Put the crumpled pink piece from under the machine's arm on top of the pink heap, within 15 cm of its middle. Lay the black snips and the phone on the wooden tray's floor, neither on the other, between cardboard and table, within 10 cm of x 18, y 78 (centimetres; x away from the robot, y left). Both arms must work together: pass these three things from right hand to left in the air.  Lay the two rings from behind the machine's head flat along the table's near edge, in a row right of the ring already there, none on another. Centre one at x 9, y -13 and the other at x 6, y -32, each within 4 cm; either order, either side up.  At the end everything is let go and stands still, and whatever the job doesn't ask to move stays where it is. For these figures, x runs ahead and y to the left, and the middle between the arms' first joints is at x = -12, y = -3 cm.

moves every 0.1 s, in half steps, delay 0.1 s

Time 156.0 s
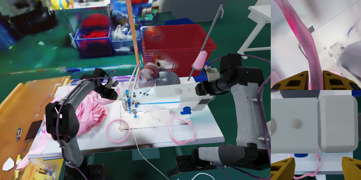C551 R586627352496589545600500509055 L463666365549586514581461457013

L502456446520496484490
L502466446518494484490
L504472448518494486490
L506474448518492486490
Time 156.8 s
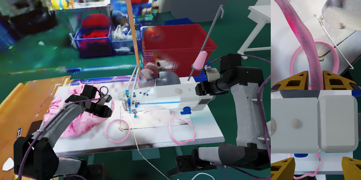C551 R586627352496589545600500509055 L458667335551584521583460460013

L518484446515494488490
L522484446515494490490
L522486446513494489490
L528486447513496491490
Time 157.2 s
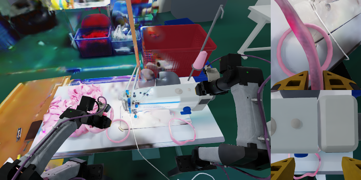C551 R586627352496589545600500509055 L460668323552582522582459460013

L530488449511496491490
L540488450511496493490
L546490453509496493490
L555488458509498493490
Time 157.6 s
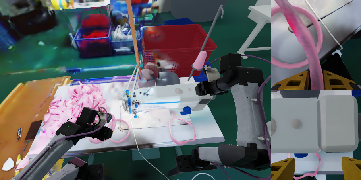C551 R586627352496589545600500509055 L465670307553582521580460455013

L562486467509496491490
L573484478509498491490
L582480487509498489490
L593478498509500489490
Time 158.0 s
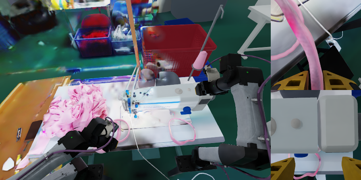C551 R586627352496589545600500509055 L474671297553583516576461448013

L600478503510500487490
L608476508510502487490
L615468511510504483490
L623456514511504477490
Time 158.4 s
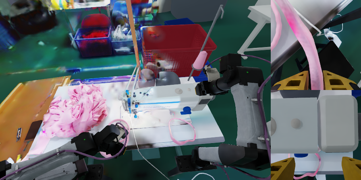C551 R586627352496589545600500509055 L483677293549587510575464445013

L631452517511506473490
L633460515509508471490
L633468515507508473490
L633476519507508471490
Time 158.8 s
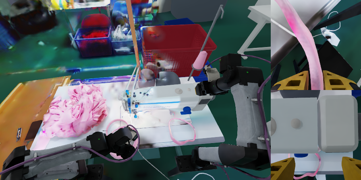C551 R586627352496589545600500509055 L497680292550586507571464439013

L636480521506510468490
L634486527504510466490
L634492529502510466490
L631490533500512466490
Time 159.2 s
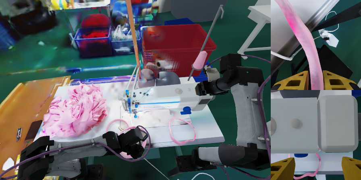C551 R586627352496589545600500509055 L506686294551586505569463438013

L628488539500514466490
L620482544502516466490
L611478553504516468490
L598474559505518472490
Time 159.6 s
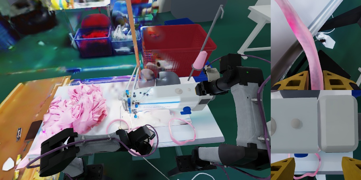C551 R586627352496589545600500509055 L517691298554584501565459437013

L591472565507520475490
L581470563506518479490
L570472560506518481490
L561480551506518485490
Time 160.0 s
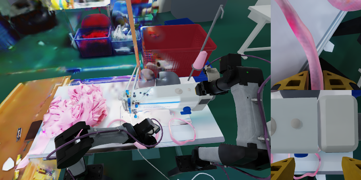C551 R586627352496589545600500509055 L525691308557582500561457433013

L552490542504516486490
L541494527503514488490
L536500518501512488490
L536498516501510488490
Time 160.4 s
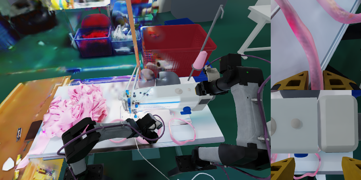C551 R586627352496589545600500509055 L526693312557582498558459430013

L538500518501508488490
L540496519502508486490
L542492519502506484490
L544490519504506482490
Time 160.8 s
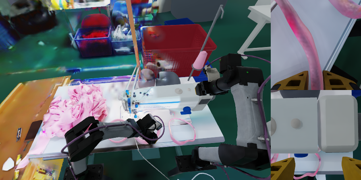C551 R586627352496589545600500509055 L526696312555583497558459429013

L544494519504506482490
L544496519502506482490
L540494517502504484490
L537492514500504486490
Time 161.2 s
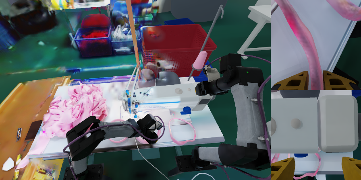C551 R586627352496589545600500509055 L527697313557582498556459428013

L535492512500504486490
L535492512500504486490
L535492512500504486490
L529490509499504488490
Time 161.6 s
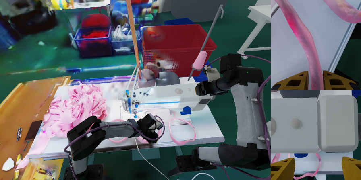C551 R586627352496589545600500509055 L529697314559580497555457428013

L521490506501502492490
L514490504
L510492503
L508492503
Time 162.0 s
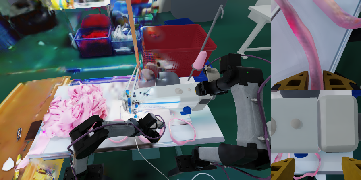C551 R586627352496589545600500509055 L530697314561579496553456428013

L506494503
L504494502
hold
hold
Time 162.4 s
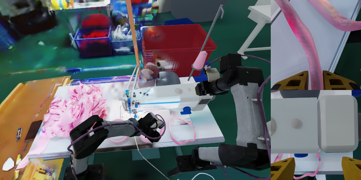C551 R586627352496589545600500509055 L531696314562579497553456428013

hold
L500496500500500500514
L498494500500500500513
L498492500500500500532
L496488498500500500521
L494484499500500500512
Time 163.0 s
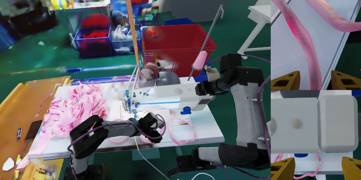C551 R586627352496589545600500509055 L531696315562579497553456428046

L492478499
L490462499
L486446498
L480422500
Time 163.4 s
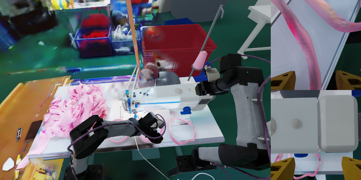C551 R586627352496589545600500509055 L531695315561579497553456428046

L474404499
L456392499504498500540
L436392495508494503540
L413412488513490508529
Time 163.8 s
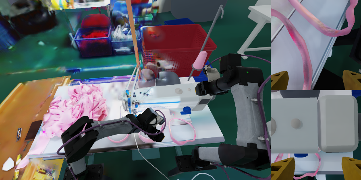C551 R586627352496589545600500509055 L529680316564577499553456427085

L401434489517486512508
L412476492512488515500
L404498495514484522500
L398504497516482522500
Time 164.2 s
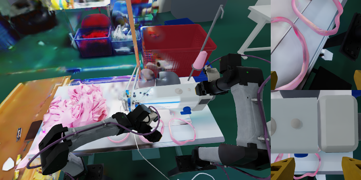C551 R586627352496589545600500509055 L519668314564576508555461426092

L382494493522480523500
L380476497526478519500
L383472501528478517500
L381482501526478521500
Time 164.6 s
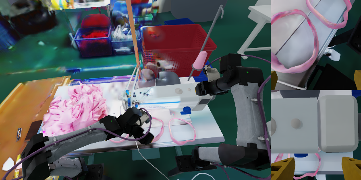C551 R586627352496589545600500509055 L508662313562576520561470427092

L379492501523478525500
L377494500523478525500
L381496501523478525500
L389500500519480524500
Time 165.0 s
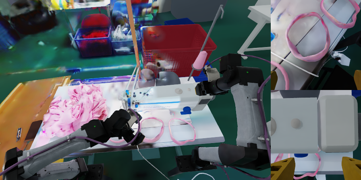C551 R586627352496589545600500509055 L493655312557574535568481429092

L403506501517482524500
L423518501511486523500
L432522500510486521500
L436520501508488521500
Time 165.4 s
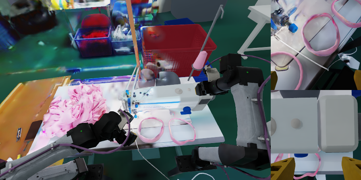C551 R586627352496589545600500509055 L486653312552574542572488431092

L437518501508488519500
L442514499508490517500
L446514500508490515500
L448516500506490515500
